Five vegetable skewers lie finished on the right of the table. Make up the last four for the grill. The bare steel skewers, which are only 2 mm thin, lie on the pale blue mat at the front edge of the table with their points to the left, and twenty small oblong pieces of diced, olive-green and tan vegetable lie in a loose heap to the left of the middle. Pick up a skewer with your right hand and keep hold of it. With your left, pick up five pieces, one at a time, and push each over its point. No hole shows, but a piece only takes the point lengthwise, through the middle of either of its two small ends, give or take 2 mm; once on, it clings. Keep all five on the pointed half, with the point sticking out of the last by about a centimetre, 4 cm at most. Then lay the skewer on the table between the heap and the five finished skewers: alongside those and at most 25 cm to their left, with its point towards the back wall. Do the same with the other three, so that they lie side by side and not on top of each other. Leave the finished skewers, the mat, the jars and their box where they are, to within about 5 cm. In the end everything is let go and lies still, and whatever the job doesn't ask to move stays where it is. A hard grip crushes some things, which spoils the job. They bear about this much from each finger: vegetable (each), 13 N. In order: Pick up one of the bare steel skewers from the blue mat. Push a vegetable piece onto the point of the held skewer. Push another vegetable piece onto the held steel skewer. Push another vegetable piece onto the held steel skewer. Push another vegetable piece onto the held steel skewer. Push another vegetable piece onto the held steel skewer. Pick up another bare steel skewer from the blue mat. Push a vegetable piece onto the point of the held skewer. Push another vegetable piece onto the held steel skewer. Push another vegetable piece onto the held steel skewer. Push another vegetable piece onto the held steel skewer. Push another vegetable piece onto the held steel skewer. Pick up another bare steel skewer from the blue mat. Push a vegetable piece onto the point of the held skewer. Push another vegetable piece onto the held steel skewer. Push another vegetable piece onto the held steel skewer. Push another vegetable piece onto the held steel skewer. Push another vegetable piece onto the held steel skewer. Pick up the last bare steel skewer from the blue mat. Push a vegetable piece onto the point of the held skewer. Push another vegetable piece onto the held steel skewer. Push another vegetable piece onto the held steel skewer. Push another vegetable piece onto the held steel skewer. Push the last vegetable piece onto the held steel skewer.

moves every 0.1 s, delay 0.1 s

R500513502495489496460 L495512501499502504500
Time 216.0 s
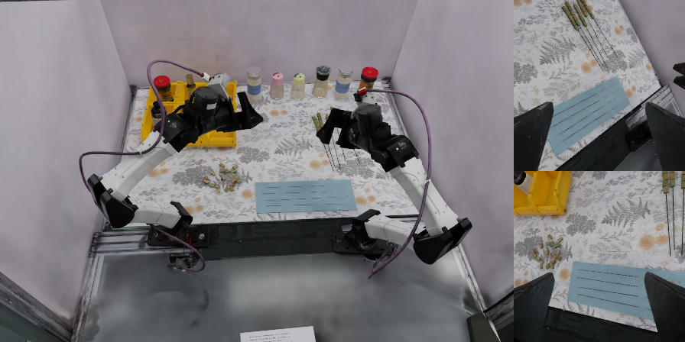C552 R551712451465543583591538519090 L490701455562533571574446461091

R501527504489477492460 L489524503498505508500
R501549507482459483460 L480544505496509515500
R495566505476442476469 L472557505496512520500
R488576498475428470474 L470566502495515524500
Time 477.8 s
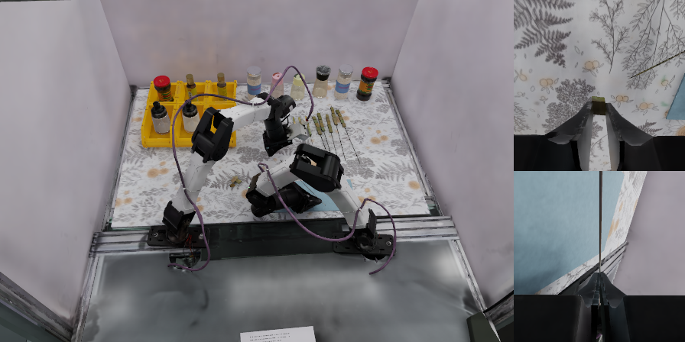C552 R549778435574543551535410526001 L510778485524597502511499401013

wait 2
L500500500501511500500
L500500499501521500500
L501500498500538501500
L501500497499551501500
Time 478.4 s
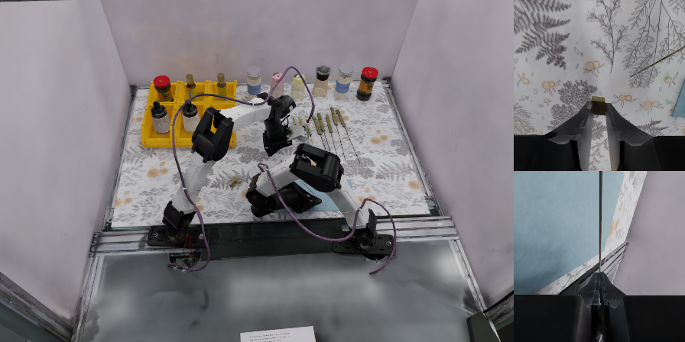C552 R549778435574543551535410526001 L510778485524597500501500400013

L501500496499559501500
L498501493498563501500
L499501489498556501500
L502500486498549501500
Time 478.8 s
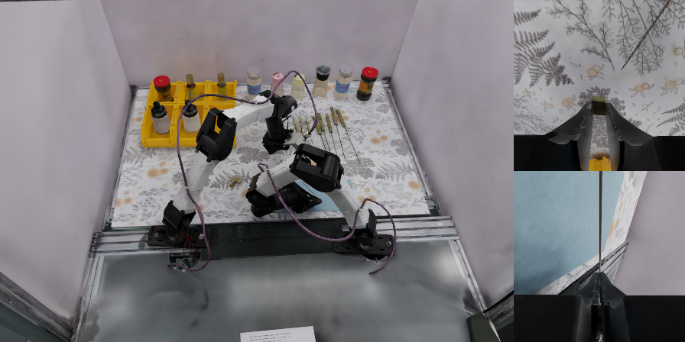C552 R549778435574543551535410526001 L511778486520597490452501412013

L505500482498535501500
L508500480497524501500
L507500483497514501500
L503500488497508501500
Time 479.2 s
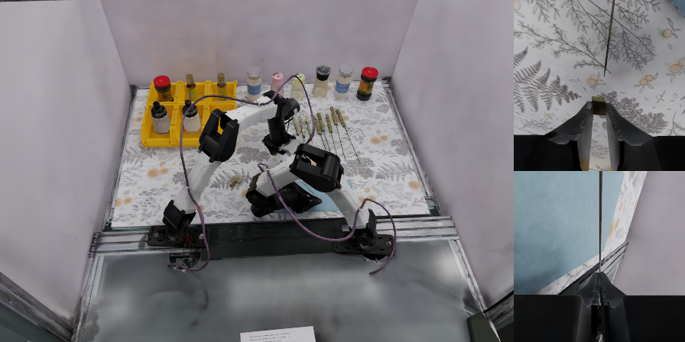C552 R549778435574543551535410526001 L513778484516597484426502433013

L499500492497504501500
L497500494497502501500
L497500495
L497500495
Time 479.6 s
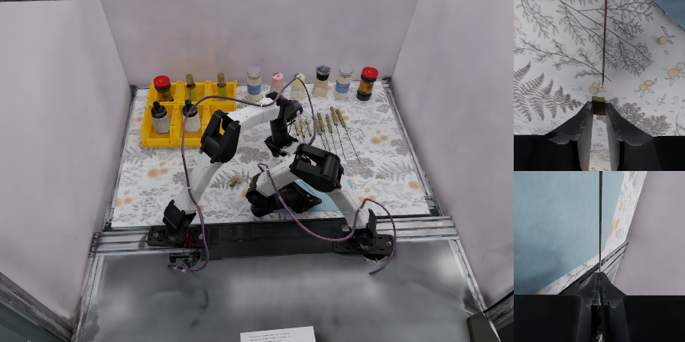C552 R549778435574543551535410526001 L515778482515597483422501437013

L498500496
L498500497
L499500498
hold
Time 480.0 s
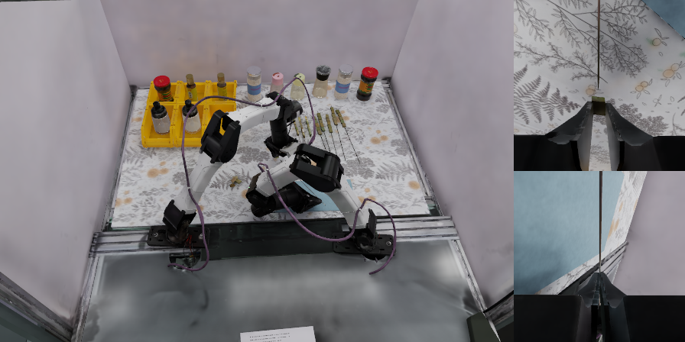C552 R549778435574543551535410526001 L514778481514597481422499437013

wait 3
L502500498
L504500496501501500500
L507500493501502500500
L509500490501503500500
L512500486500504500500
L514500484500505500500
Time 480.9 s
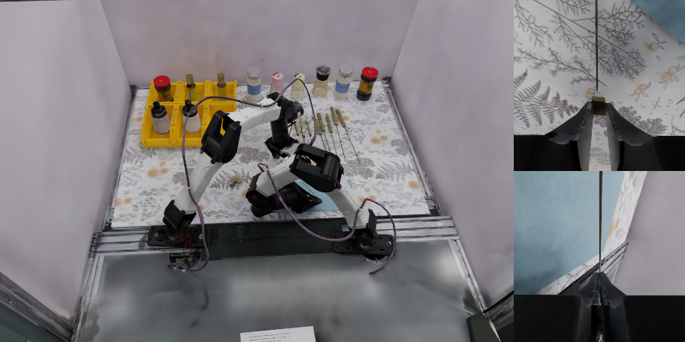C552 R549778435574543551535410526001 L515778480514597481421499438013

L514500483501505500500
L514500483501505500500
L510500488500504500500
L506500493
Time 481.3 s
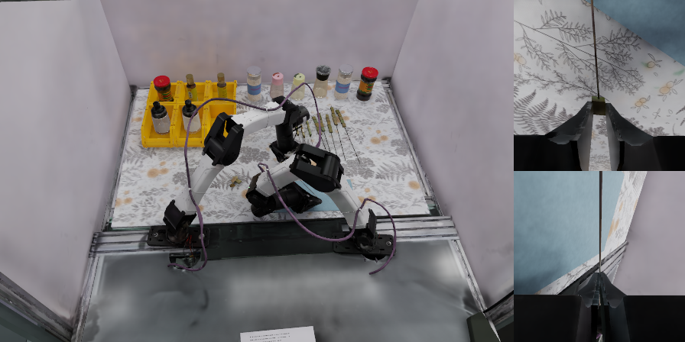C552 R549778435575543551535410526001 L519778475513597480418499443013

L503500496
L502500498
L502500498
L502500498
L502500498
L501500499
hold
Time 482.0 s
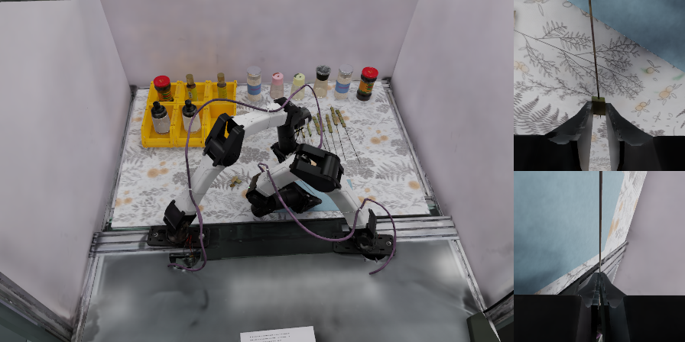C552 R549778435575543551535410526001 L520778474513597480417499444013

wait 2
L503500496501501500500
L506500491501502500500
L509500487501504500500
L511501484500505500500
L511501484500503500500
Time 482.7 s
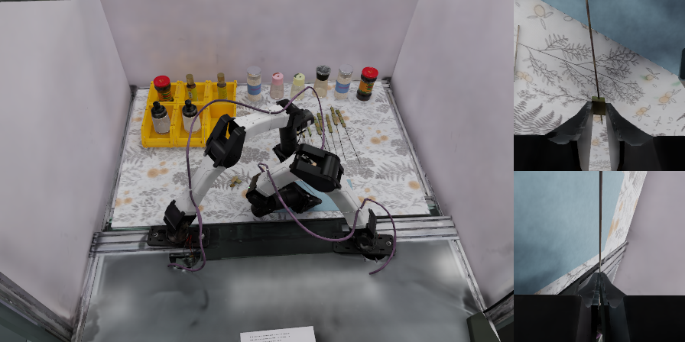C552 R549778435575543551535410526001 L522778472512597479416499446013

L510501485
L508501488
L507501490
L504500494501498500514
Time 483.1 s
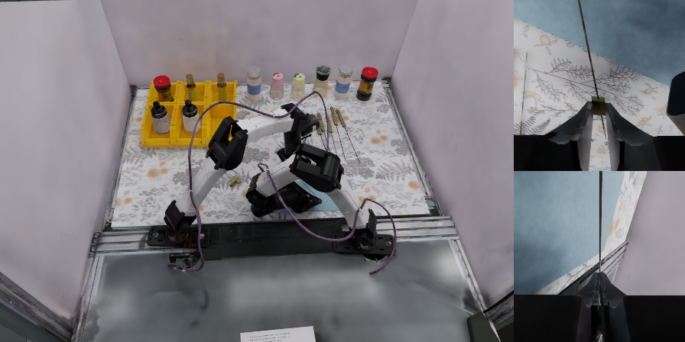C552 R549778435575543551535410526001 L525778466511597479413499451013

L502500498501498500510
L501500500501497500508
L500501502501497500500
L499501503501497500500
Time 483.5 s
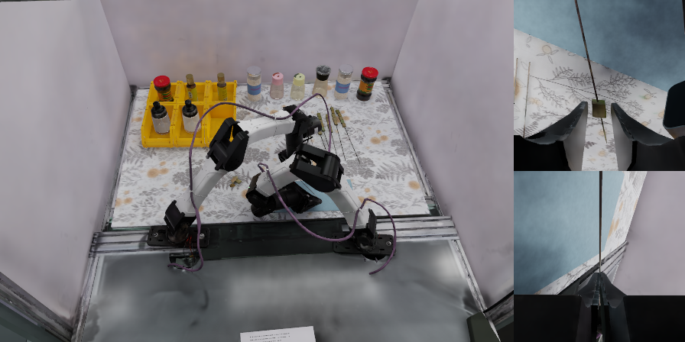C552 R549778435575543551535410526001 L526778465510597478413499451024

L499500502501497500500
L497500505501497500500
L495501507500496500500
L491501511500496500500
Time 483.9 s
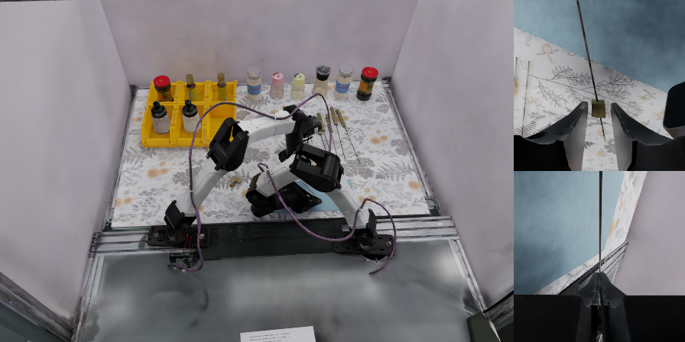C552 R549778435575543551535410526001 L526778465511597479414498450024

L488500516500495500500
L479492528500492500500
L471484537500490500500
L460480534500477500500
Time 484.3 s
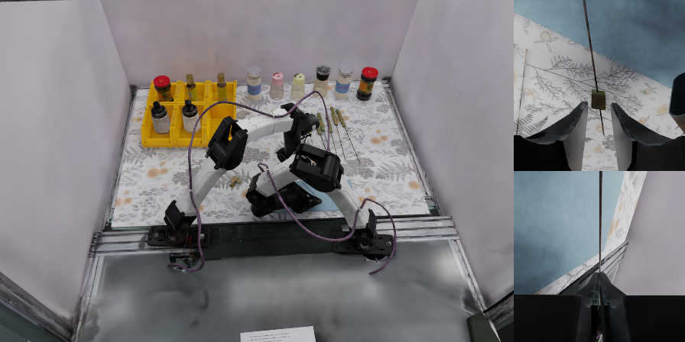C552 R549778435575543551535410526001 L524778469512597479416499446024

L452478527500466499500
L444486502500451499500
L444487486502439498500
L448489479505430496500
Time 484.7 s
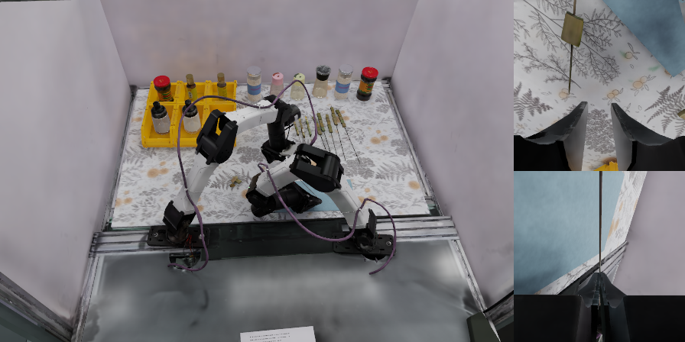C552 R549778435575543551535410526001 L511777475513597480433494426024

L454492483508425495500
L453499488508422495500
L450503489508420496500
L451504491508424496500
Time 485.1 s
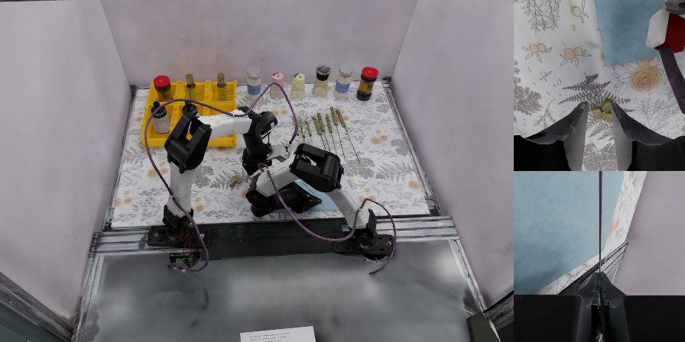C552 R549778435575543551535410526001 L489777461521598494499494400024

L453504492508428497500
L467507499508444497500
L478512504507458498500
L490510509507474499500
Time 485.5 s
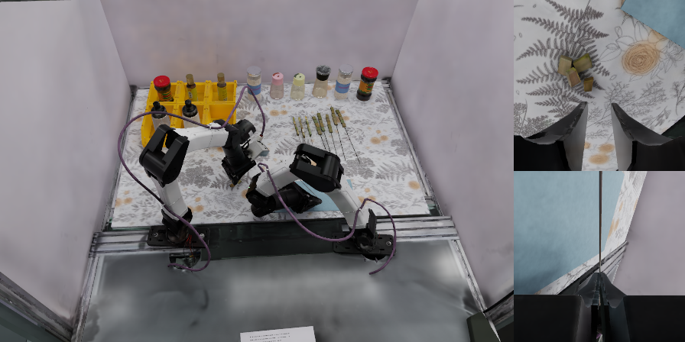C552 R549778435575543551535410526001 L475779454519598509557497418024

L495506511506485499500
L497500512506491499500
L497499512506494499500
L496499510505496500500
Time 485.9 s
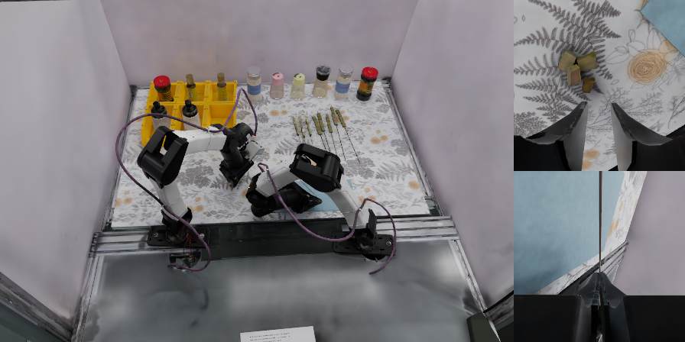C552 R549778435575543551535410526001 L475781454519597513568497427024

L495499509505497500500
L495499508504498500500
L497498505503499500500
L499498503
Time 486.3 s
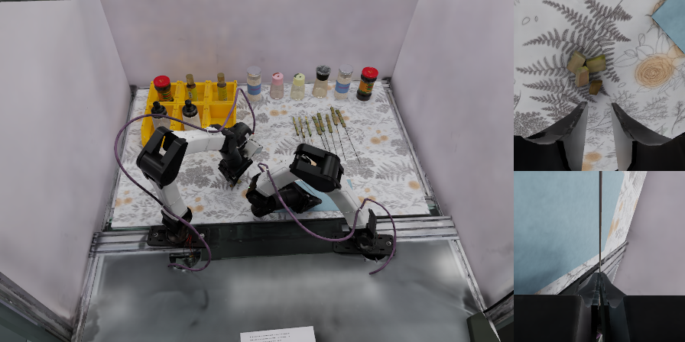C552 R549778435575543551535410526001 L474781456518597516570498429024

hold
hold
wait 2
L501500501500487500500
L502499504500473500500
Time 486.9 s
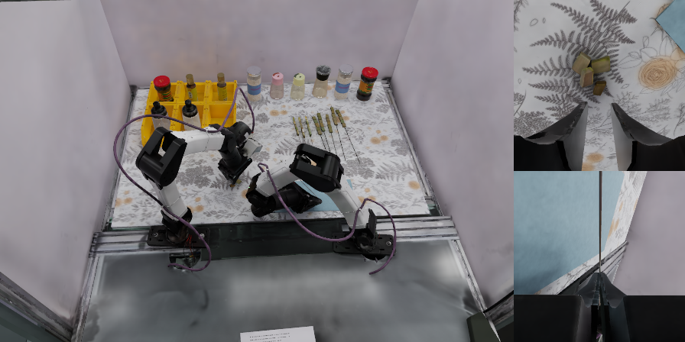C552 R549778435575543551535410526001 L474781457518597518571500430024

L503498506500453499500
L504496509500439499500
L506495510500428499500
L507494511499422499500
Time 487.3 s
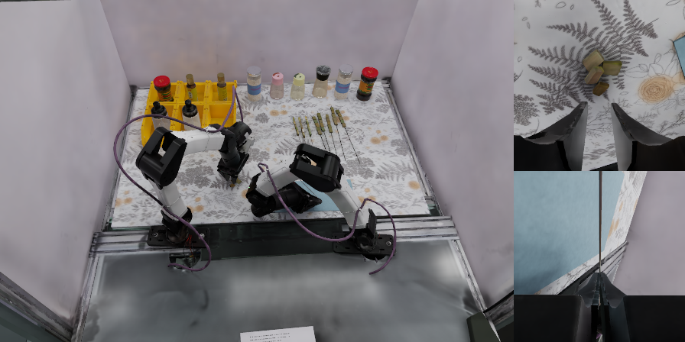C552 R549778435575543551535410526001 L473781457512597523589500455024

L506494509499419499500
L505495506499418500500
L504496503499420501500
L503496501499423502500
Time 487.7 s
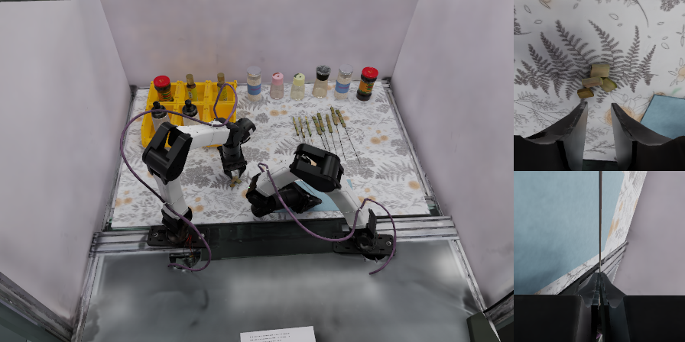C552 R549778435575543551535410526001 L475779461496597525596497526024

L500503499499439503500
L498509497499453504500
L497510497499471504500
L497506497499483504500
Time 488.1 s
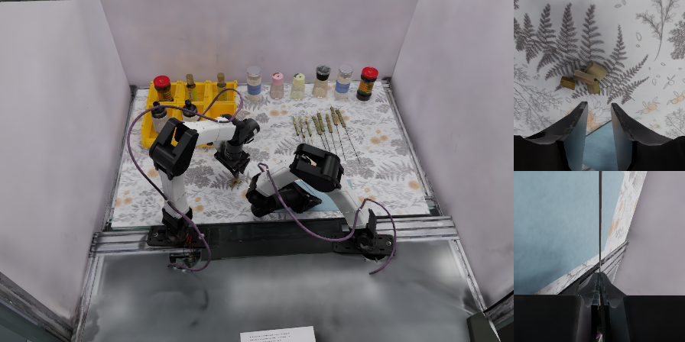C552 R549778435575543551535410526001 L477780462484597517560496580024

L497503497499492504500
L497502496498496505500
L496502496498499505500
L496502496498500505500
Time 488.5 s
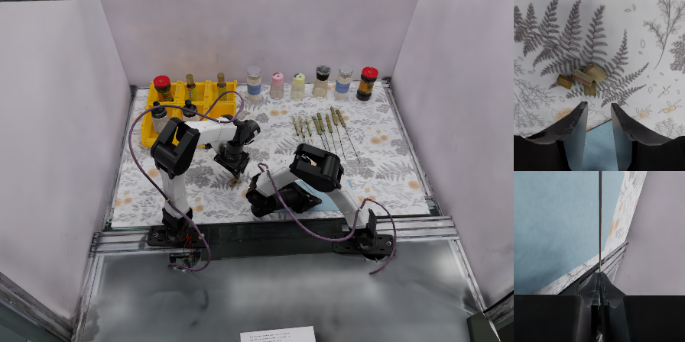C552 R549778435575543551535410526001 L478780462483597516551494586024

L497501497498500505500
L499500498499500503500
L500499500
hold
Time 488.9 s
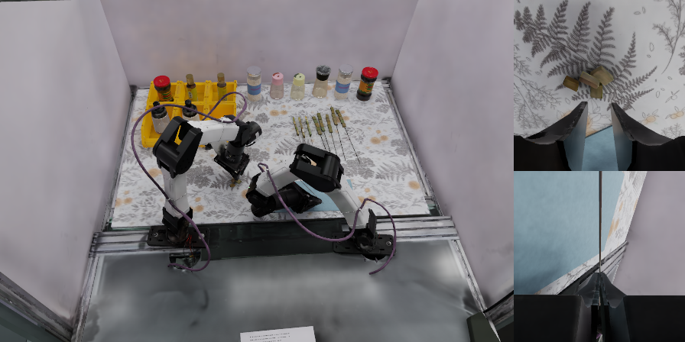C552 R549778435575543551535410526001 L477781461479597514550499586024

hold
hold
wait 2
L500498501500514500500
L499498501500527500500
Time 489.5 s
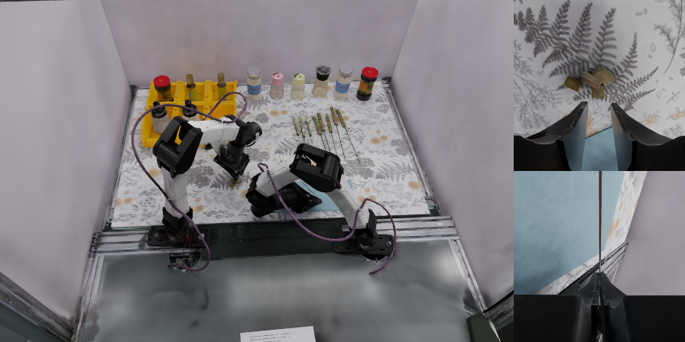C552 R549778435575543551535410526001 L476781461478597514551499586024

L498496500500548500500
L497495499500563500500
L495495496501574499500
L495496495500580500500
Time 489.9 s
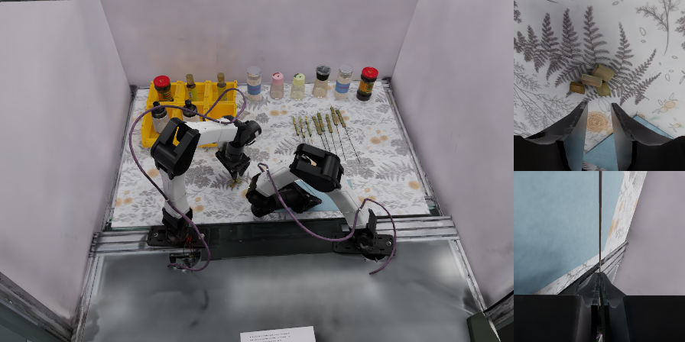C552 R549778435575543551535410526001 L476780460483597520580501560024

L497498494500583499500
L498498495500584499500
L499499494500582498500
L500498494500579498500
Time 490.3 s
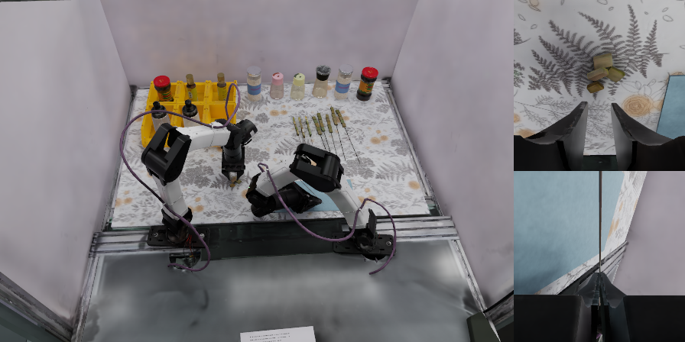C552 R549778435575543551535410526001 L474778458499597524600503491024

L501505495501564497500
L501512497501549496500
L501513498501531496500
L503508501501519495500
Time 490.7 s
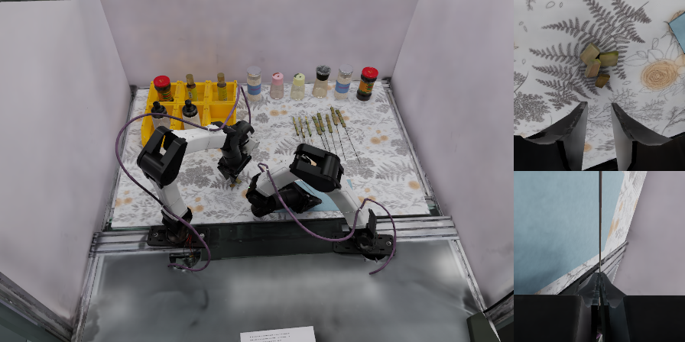C552 R549778435575543551535410526001 L473779456510597520581504442024

L506503503501511494500
L506503502501507494500
L505503501501504494500
L504503501501503495500
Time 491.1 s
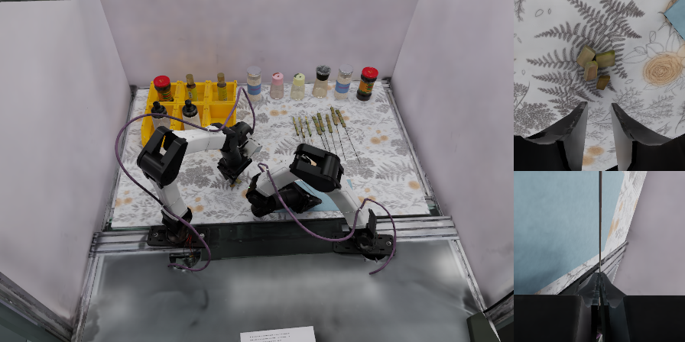C552 R549778435575543551535410526001 L472780456513598518572503431024

L503502501500502495500
L503500501500501496500
L503499501
hold
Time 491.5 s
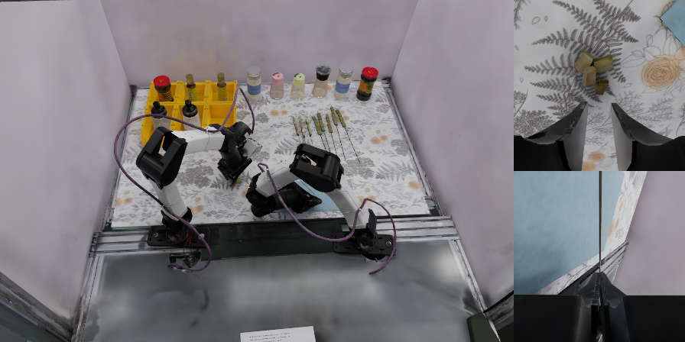C552 R549778435575543551535410526001 L473781457517597518571501430024

hold
hold
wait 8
L500499501500487501500
L500499503500473501500
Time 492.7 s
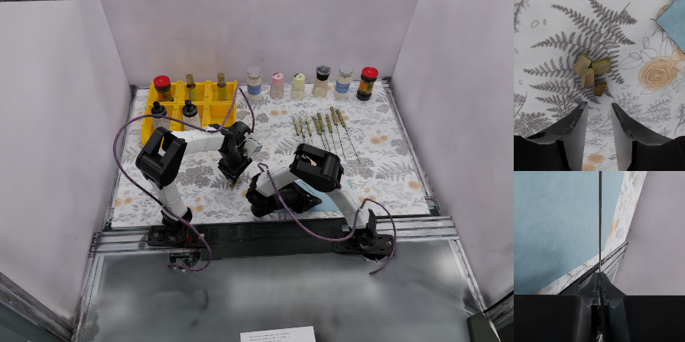C552 R549778435575543551535410526001 L474781457519597518571499430024

L502497506500453501500
L503496509500438500500
L504495511500427500500
L506493513501421500500
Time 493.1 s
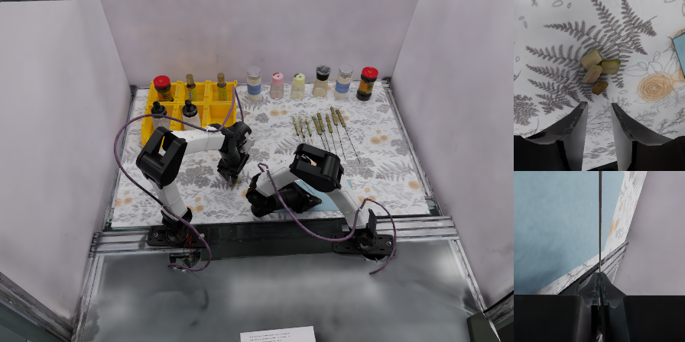C552 R549778435575543551535410526001 L473781457510597522592499462024

L506493512501418500500
L505493510501416501500
L503495507501419502500
L502495505501422503500
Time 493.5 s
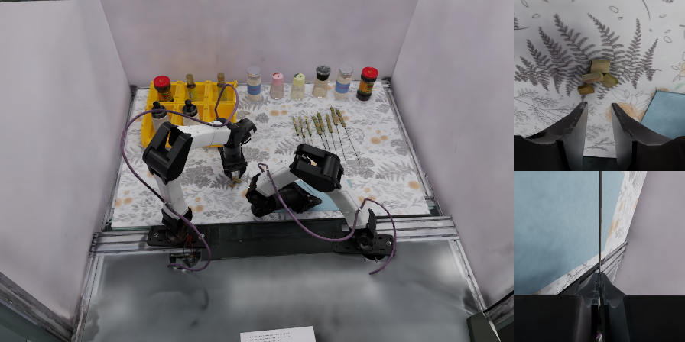C552 R549778435575543551535410526001 L475779459496597523597498525024

L500502503501438503500
L498508503502452504500
L496509502502470504500
L497506502501482504500
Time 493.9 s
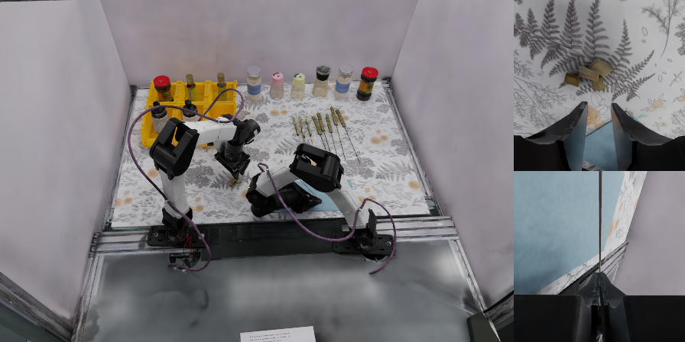C552 R549778435575543551535410526001 L477780461484597515561498579024

L497503502501491504500
L496502501500495505500
L496502500500497505500
L496502500500499505500
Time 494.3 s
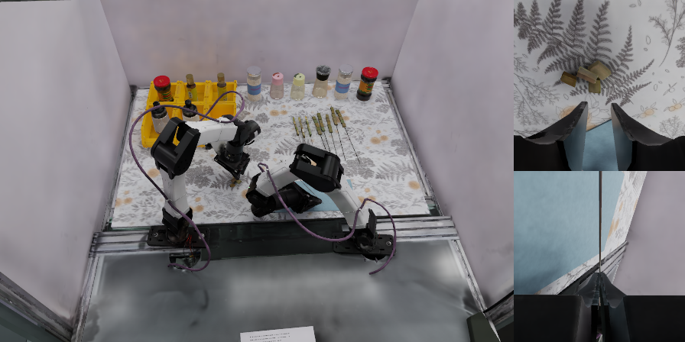C552 R549778435575543551535410526001 L478780461483597515552496585024

L497501501500499504500
L499499502
L500497502
L500498501
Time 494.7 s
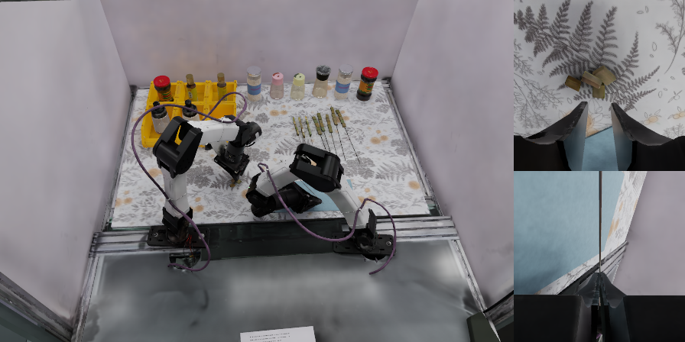C552 R549778435575543551535410526001 L477781461478597514551499586024

hold
hold
hold
L500499500500514500500
L498498500500528500500
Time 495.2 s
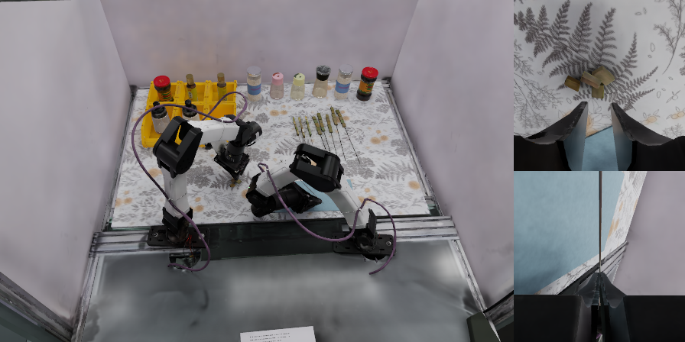C552 R549778435575543551535410526001 L476781461478597514551499586024

L497497499500548500500
L496496499500563500500
L496495497501574499500
L497495497501579499500
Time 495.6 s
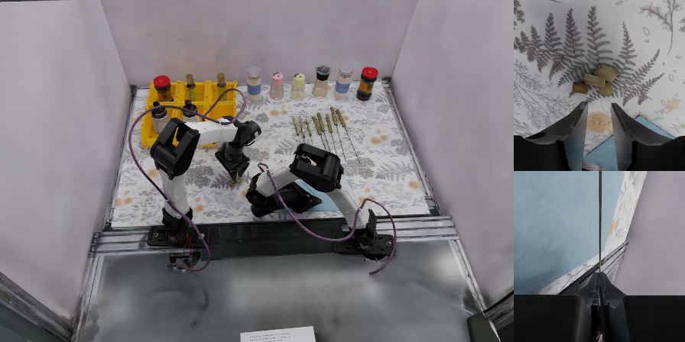C552 R549778435575543551535410526001 L475780460483597520580502560024

L499496496500582499500
L499497496500584498500
L500498496500582498500
L499498495500579497500
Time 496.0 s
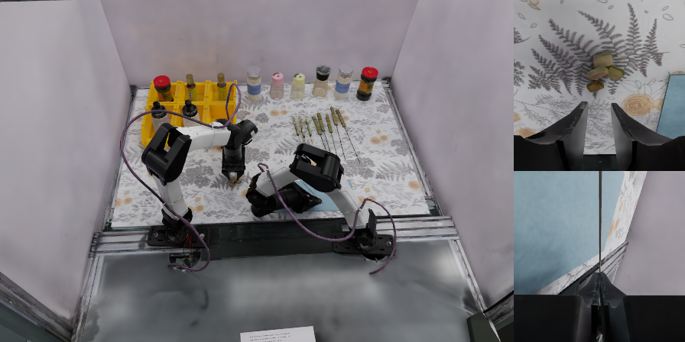C552 R549778435575543551535410526001 L474778458499597524600503491024

L501504496501563496500
L502511498501549495500
L503511500501531495500
L505508502501519494500
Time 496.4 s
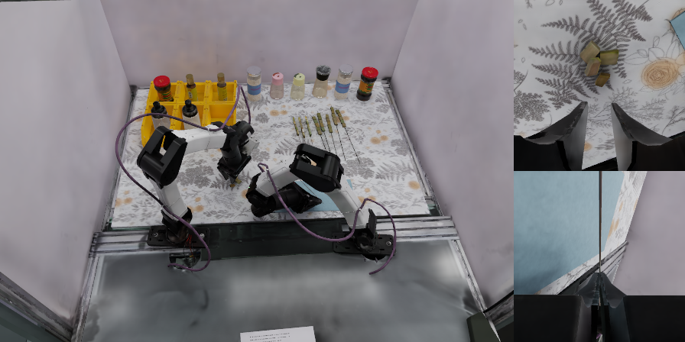C552 R549778435575543551535410526001 L472779456510598519579503439024

L506503504502510494500
L505503503501506494500
L504503502501504495500
L504503502501503495500
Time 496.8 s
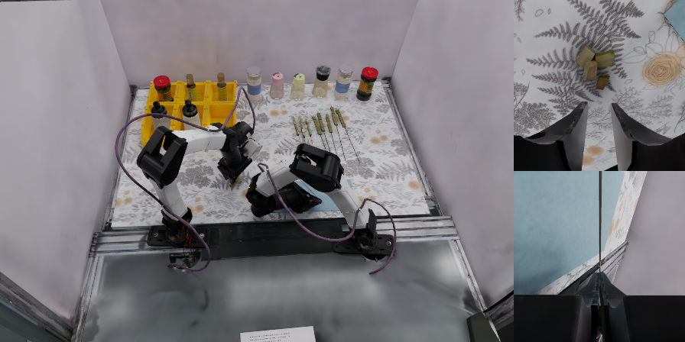C552 R549778435575543551535410526001 L472780456513597518572503431024

L504502501501502495500
L504500502501501496500
L503498502501500497500
L502498501
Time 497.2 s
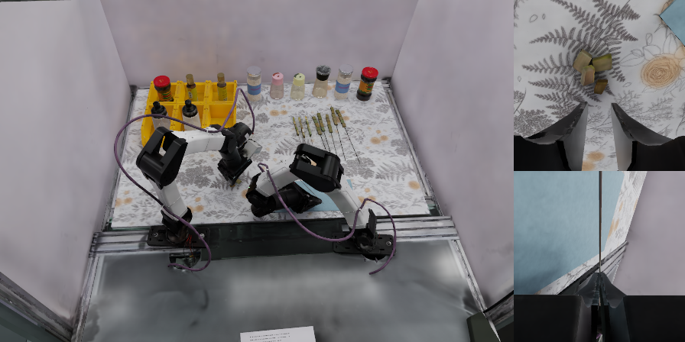C552 R549778435575543551535410526001 L473781456517597518571501429024

hold
hold
hold
hold
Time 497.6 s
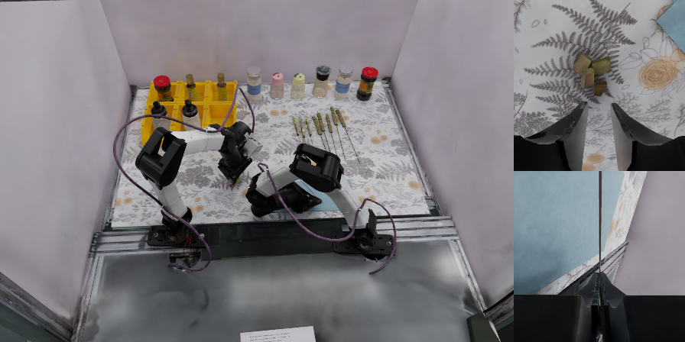C552 R549778435575543551535410526001 L474781457518597519571500429024

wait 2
L500502500500511500500
L500503501501522500500
L499505500501529500500
L499505499501533499500
L500507500501525499500
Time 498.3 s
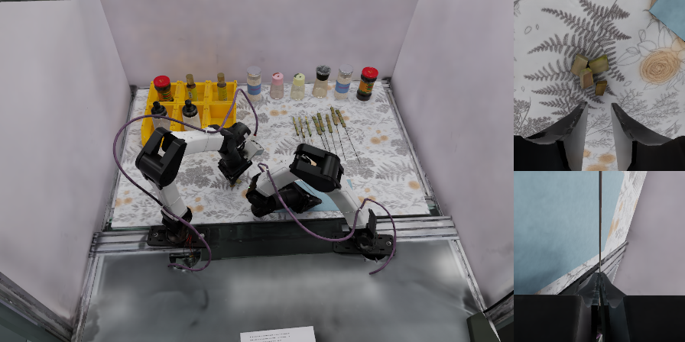C552 R549778435575543551535410526001 L473781457520597516562501421024

L501508500501517499500
L503507501501510499500
L503508502501506499500
L503509502500504499500
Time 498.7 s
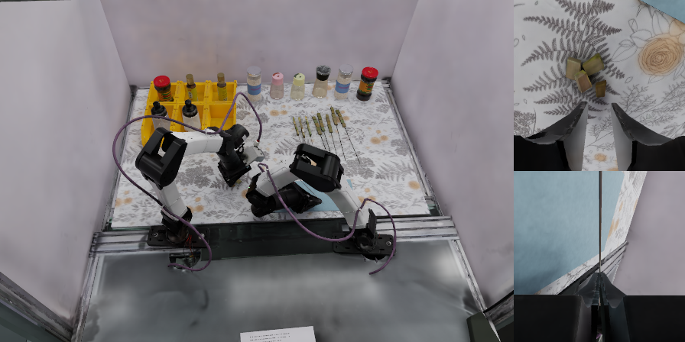C552 R549778435575543551535410526001 L472783456523597513545501411024

L503510502500503499500
L501510499498502500500
L499510497497502501500
L499509496497502501500
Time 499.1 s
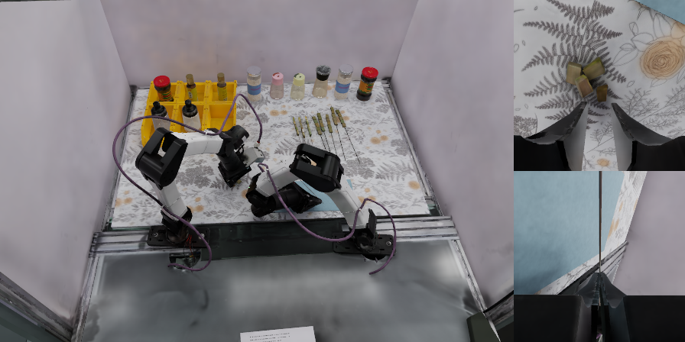C552 R549778435575543551535410526001 L473785456524596514544502410024

L499508497497501501500
L500507498
L500506499
L500506499
